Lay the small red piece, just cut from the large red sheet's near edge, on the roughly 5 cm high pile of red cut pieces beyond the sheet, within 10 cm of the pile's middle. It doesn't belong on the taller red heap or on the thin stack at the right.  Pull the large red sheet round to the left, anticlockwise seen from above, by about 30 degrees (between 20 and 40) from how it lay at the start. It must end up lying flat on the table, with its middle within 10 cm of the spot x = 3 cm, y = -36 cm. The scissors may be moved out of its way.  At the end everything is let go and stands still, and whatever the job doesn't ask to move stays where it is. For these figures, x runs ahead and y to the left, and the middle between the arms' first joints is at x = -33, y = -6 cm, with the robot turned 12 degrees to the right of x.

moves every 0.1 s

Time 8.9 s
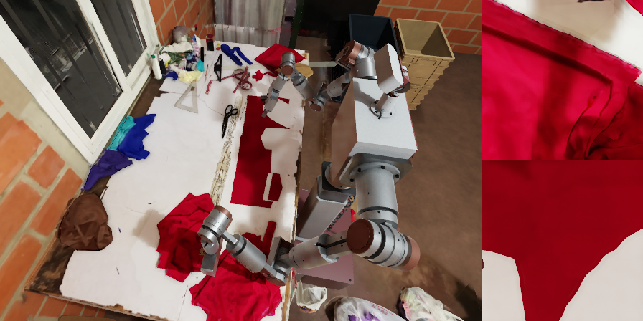C557 R531778517471596504519501598084e606766519 L474777310501600501519499598084e532754293

L502498508500504500492
R500499503 L504493515500508500492
R500499503 L508490529500513500488
R500500502 L512488539500518501490
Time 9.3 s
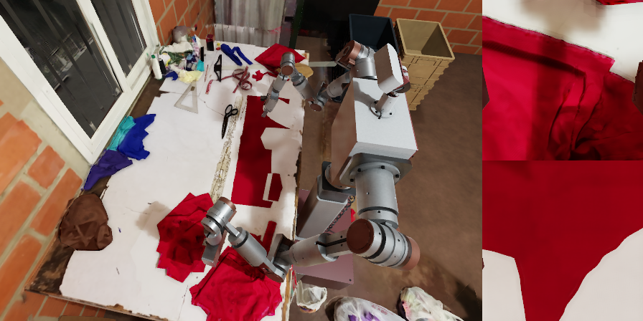C557 R531778517471596504518501598084e606766519 L477775320502600500533499594071e531754297

R500500502 L516488547500521501488
R500500502 L519489552500523500490
L522491552500524500488
L524494551500524501490e495495516
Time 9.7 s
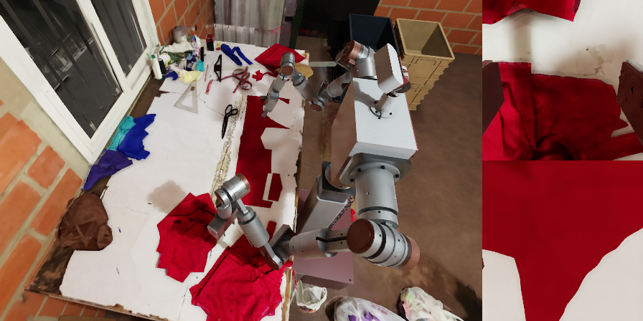C557 R531778517471596504519501598084e606766519 L486772343502600500564499577056e530753308

L527497550500524501487e495496513
L529498548500524501490
L533499547500524500488
L535500545500524500490
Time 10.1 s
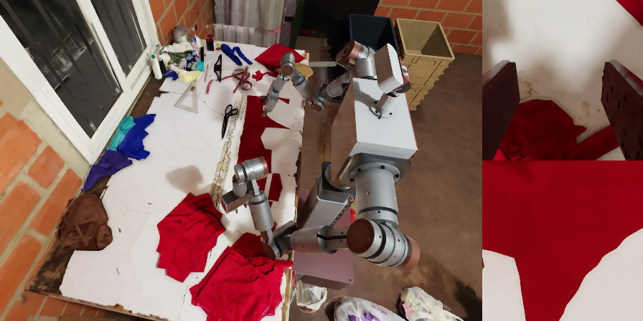C557 R531778517471596504519501598084e606766519 L500771365501600500587499549039e530752316

L538502542500524501491e494494510
L540503539499523501493e492492509
L540505537499524501500
L541507538500524501500
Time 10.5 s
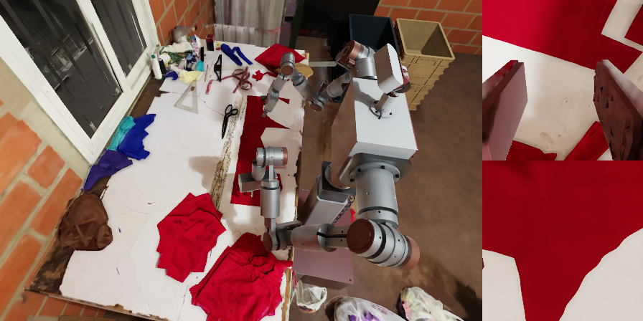C557 R531778517471596504519501598084e606766519 L518773383500600500599500514033e530750323

L539511538500524500500
L537514539500524500500
L530515534500518501500
L524515529500514501500
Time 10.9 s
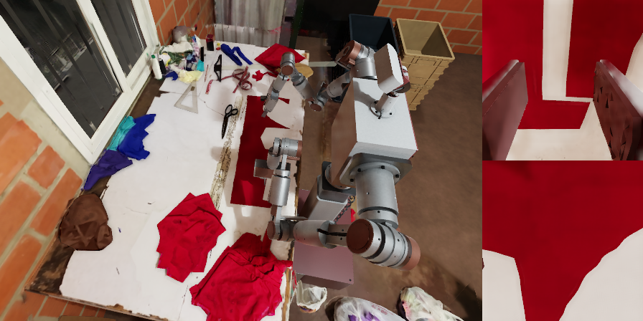C557 R531778517471596504519501598084e606766519 L533780400500600501598500482032e535750333

L516512520499507500500
L512508513
L505504506
hold
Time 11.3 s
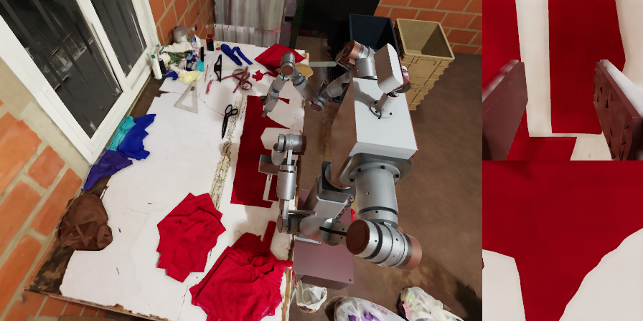C557 R531778517471596504519501598084e606766519 L538783406501600501598500479032e543753339

L498499498
L498499497
L498500498
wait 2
L498508499
L497516499
L496524498
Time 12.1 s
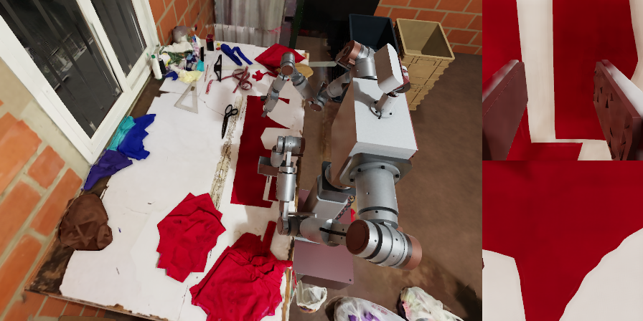C557 R531778517471596504519501598084e606766519 L537787405500600500598500479032e544754337

L496529498
L498522499e513510493
L500513499e514509498
L501505500
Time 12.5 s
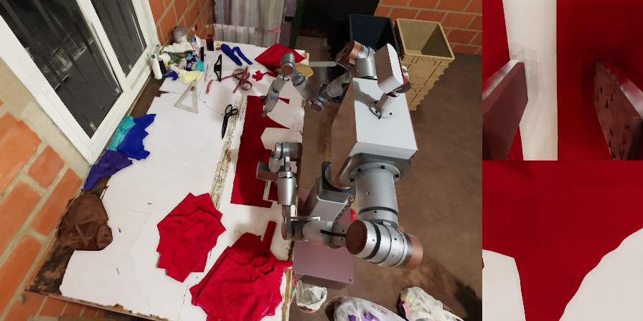C557 R531778517471596504519501598084e606766519 L536796404500600500598500479032e548757334

hold
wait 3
L500501500
L500502500
L500503500
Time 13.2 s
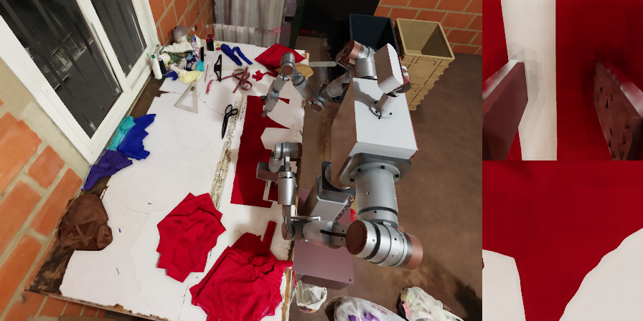C557 R531778517471596504519501598084e606766519 L536796405500600500598500479032e549758334

L500503500e511505501
L500502500e513505502
L501502500
L500503500
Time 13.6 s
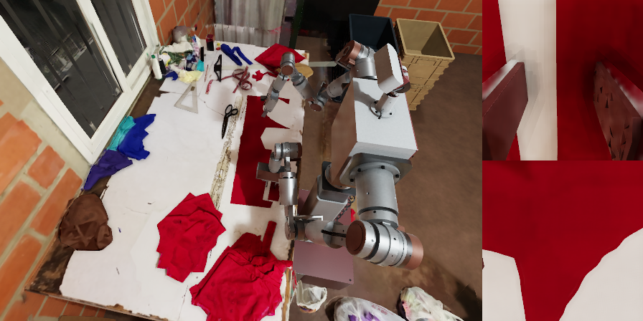C557 R531778517471596504519501598084e606766519 L536797405500600500598500479032e551759335

L500503500
L500500500
L500500500
hold
hold
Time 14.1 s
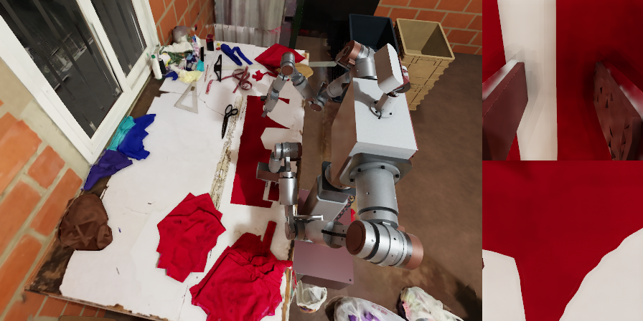C557 R531778517471596504519501598084e606766519 L536797405500600500598500479032e551759335

L500500500500500500468
L500500500500500500468
L500500500500500500488
L500501500500500500493
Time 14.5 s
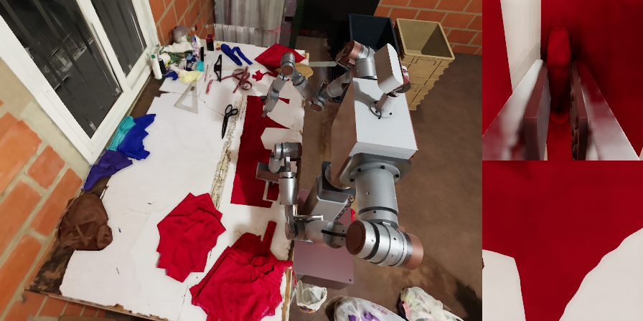C557 R531778517471596504519501598084e606766519 L535797405500600500598500479008e551759335

L500501500500500500493
L500500500500500500493
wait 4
L499491499
L498482499
L495469497
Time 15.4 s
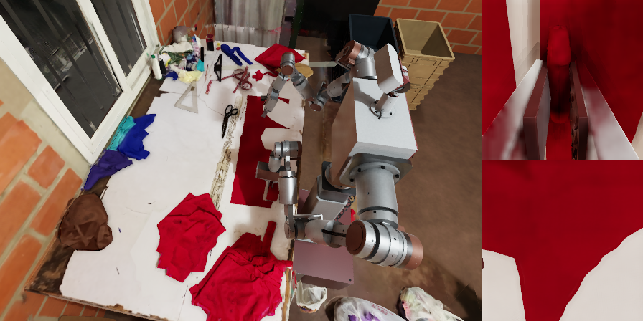C557 R531778517471596504519501598084e606766519 L535793404500600499598500479008e550757336

L491458495
L479457489
L469458483
Re501498507 L460469478
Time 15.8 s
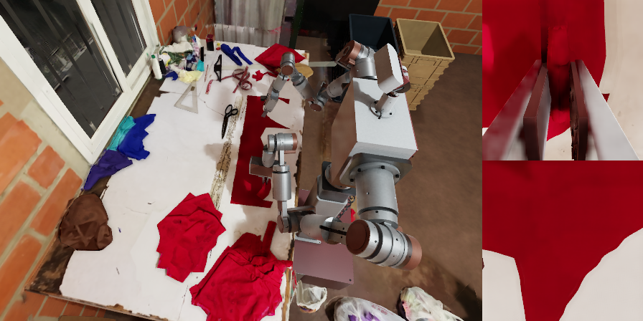C557 R531778517471596505519501598084e605766519 L525775398500600500598499479008e542751338

Re501498508 L454480475e457482476
R495500501500504500500 L451487472e453481467
R489500500500508500500 L449489470
R480500500499514499500 L449492470
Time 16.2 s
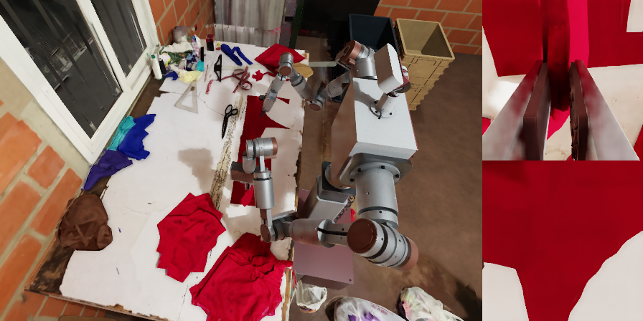C557 R528778518472596507528501596084e602766519 L504769386500600500598500479008e526744327

R472500500499520499500 L450493471e466480465
R467499500499523499500 L450495471e467478463
R464500500498525499500 L448496470
R462500500499526499492 L449498470
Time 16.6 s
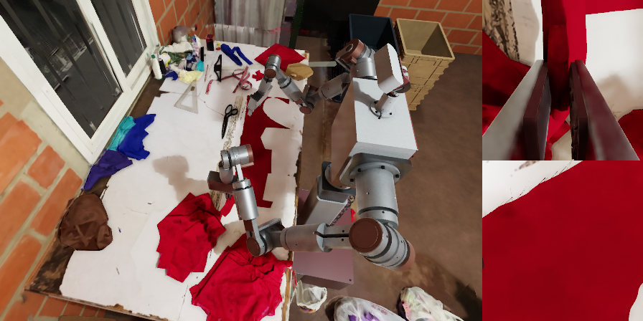C557 R514778518479597514561502579082e587763510 L482768373500600500598500478008e514736314

R462499499499526499492 L450499470
R463499500499526500490 L450500470
R463500500499526500492 L450501471
R463502500499526499491 L451507471
